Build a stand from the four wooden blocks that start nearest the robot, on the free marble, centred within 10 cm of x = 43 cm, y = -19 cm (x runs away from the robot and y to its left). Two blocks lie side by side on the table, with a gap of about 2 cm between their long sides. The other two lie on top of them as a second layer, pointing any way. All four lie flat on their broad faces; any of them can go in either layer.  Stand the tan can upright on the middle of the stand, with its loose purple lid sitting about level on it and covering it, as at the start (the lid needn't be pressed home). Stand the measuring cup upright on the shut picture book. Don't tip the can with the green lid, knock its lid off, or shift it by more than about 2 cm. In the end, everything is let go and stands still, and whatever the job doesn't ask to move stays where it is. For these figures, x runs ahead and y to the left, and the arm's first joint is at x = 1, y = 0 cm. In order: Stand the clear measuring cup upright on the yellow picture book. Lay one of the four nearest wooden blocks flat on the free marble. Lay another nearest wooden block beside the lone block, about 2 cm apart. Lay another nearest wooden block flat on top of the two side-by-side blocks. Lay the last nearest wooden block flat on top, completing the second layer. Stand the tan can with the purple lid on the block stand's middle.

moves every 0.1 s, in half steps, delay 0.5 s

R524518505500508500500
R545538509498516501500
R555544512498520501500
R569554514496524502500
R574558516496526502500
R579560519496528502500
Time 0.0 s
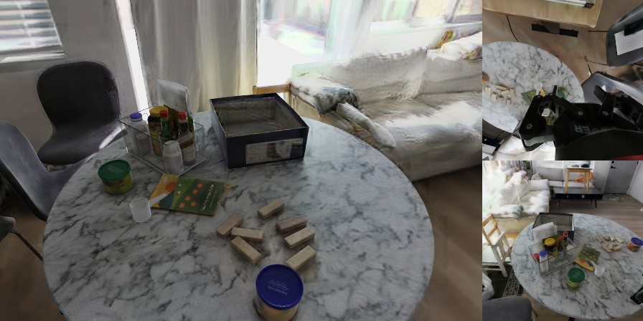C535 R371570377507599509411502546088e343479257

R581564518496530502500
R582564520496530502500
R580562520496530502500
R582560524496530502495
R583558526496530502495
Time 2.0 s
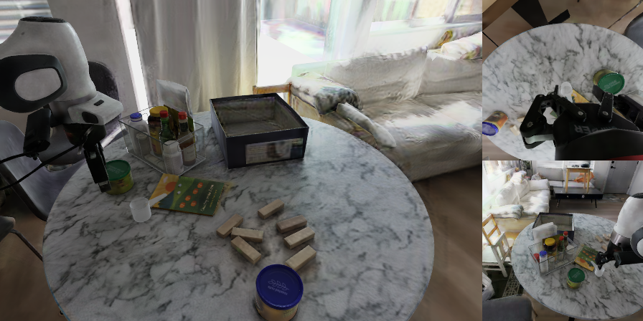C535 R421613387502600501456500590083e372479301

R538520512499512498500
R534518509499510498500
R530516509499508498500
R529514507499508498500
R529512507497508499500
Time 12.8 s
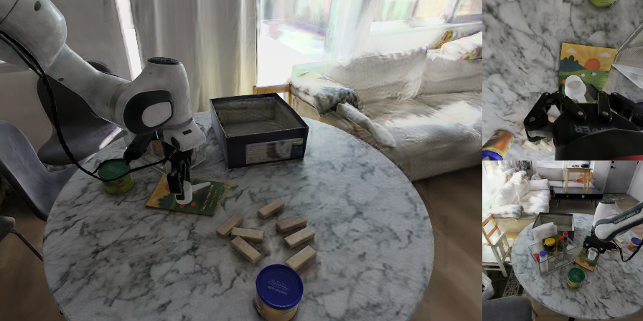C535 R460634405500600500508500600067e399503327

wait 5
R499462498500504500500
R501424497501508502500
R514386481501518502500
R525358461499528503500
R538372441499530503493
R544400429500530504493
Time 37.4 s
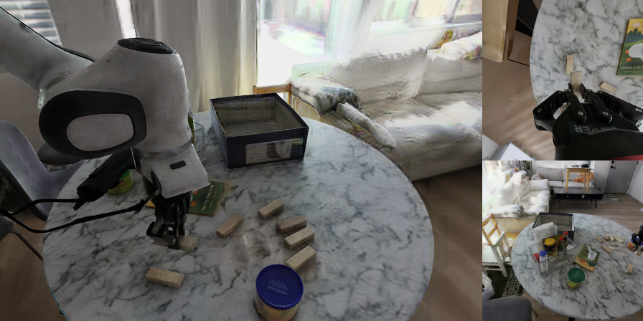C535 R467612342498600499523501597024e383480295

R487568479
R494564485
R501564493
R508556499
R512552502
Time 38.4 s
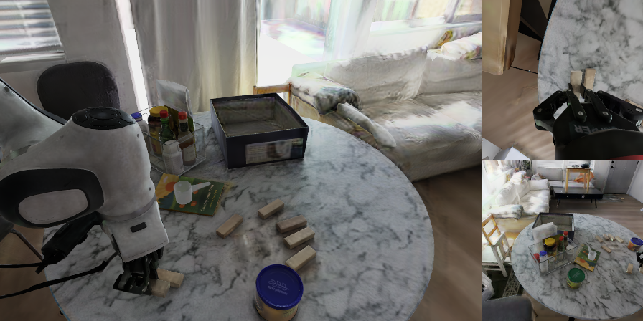C535 R456632332499600499523502597024e386481297

R512522512
R514522512
R514518512
R514512512
R516508513
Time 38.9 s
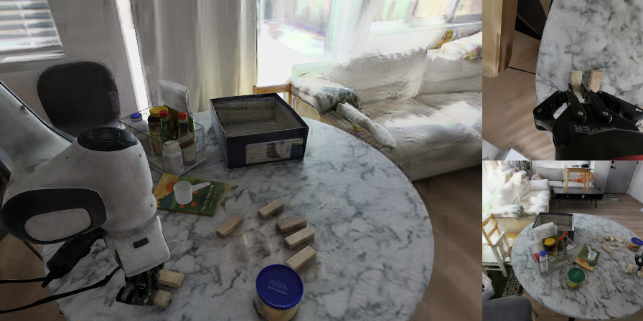C535 R456637331499600498523502597024e390483300

R516504513
R516504513
R516502513
R515504511
R511504506502502499514
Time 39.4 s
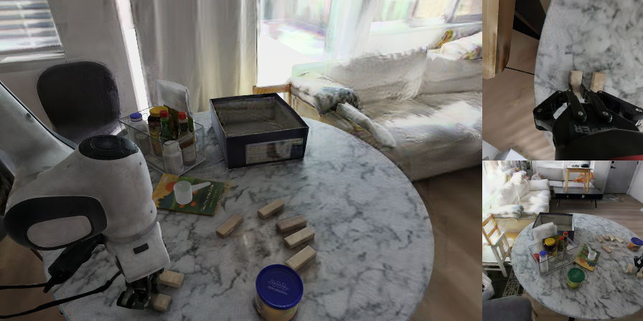C535 R455640331499600498523502597024e392485302

R506504504502502499511
R503502501500500500511
hold
hold
hold
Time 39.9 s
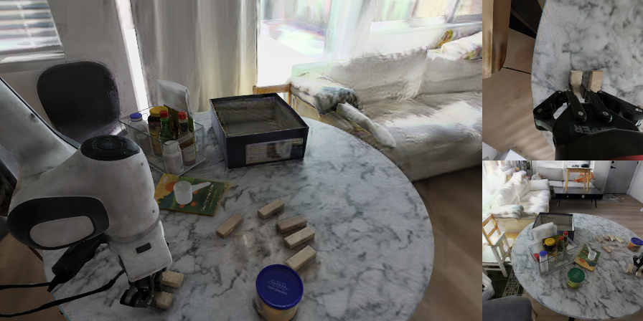C535 R457640332500600500523500597024e393485302

hold
hold
hold
hold
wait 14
R499460498500498500500
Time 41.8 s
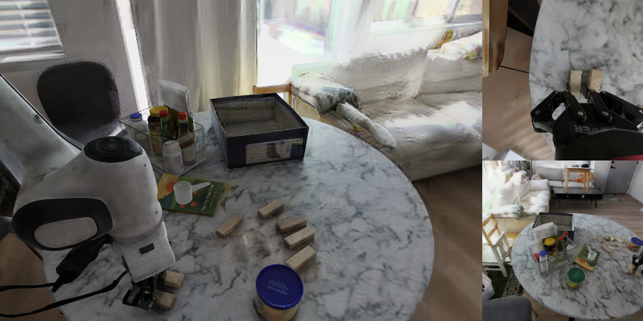C535 R458641333500600500523500597034e393485302

R502422499500496500500
R512382502500486500500
R520354507501478497500
R545352514501470497505
R564360518504466498505
R583402521502466499505
R595442525500470500500
R600474527500472500500
R608500528499474503500
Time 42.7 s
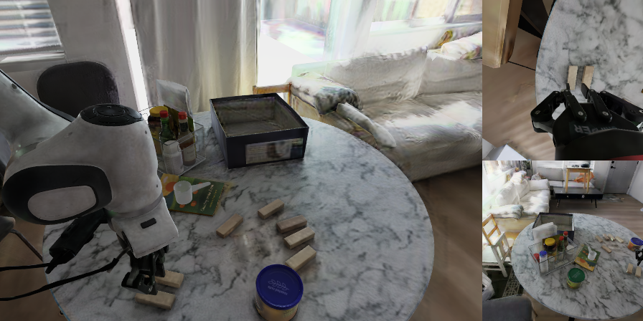C535 R460623334500600499514501599036e385480296

R613516531499474503500
R618524533499474503500
R590526529502482504500
R589526532502482504500
R593524535502480504500
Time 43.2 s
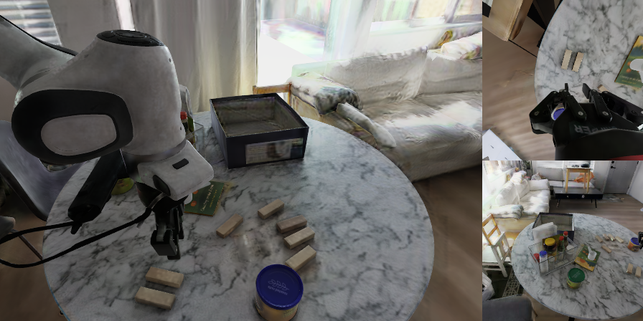C535 R474607337501600500495500600041e382479293

R605520538503478503500
R584520534503484503500
R588522534504482505506
R592524539504480505506
R603524543504478505500
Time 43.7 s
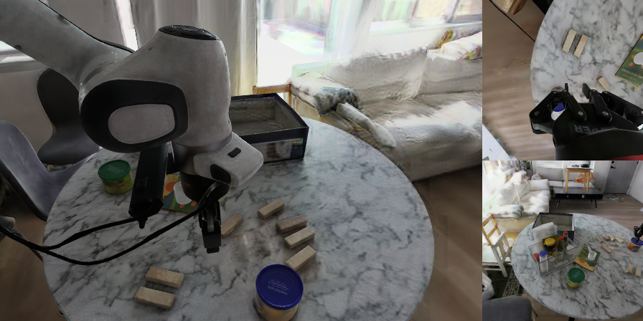C535 R489607341501600498481502598041e392484299

R584526539506484504500
R586536540506482504500
R590544543506480504500
R601546544506476504500
R599568543506476504500
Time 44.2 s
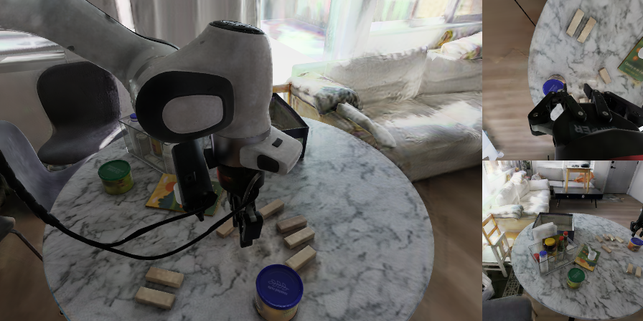C535 R501606343501600497471503596047e400490303

R593586541506474504500
R582598539506476504500
R564586534508482503500
R547580530508484503505
R534572525508486503505
